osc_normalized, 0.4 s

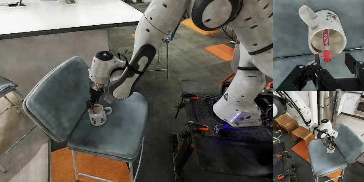R 718 -3 147, 31 -8 -95, 24 97 -1, 53. Camera 456 523 750, 4 -74 -67, -100 -8 4

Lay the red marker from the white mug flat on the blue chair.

[0.001, 0.001, 0.001, 0.000, 0.000, 0.000, -0.20]
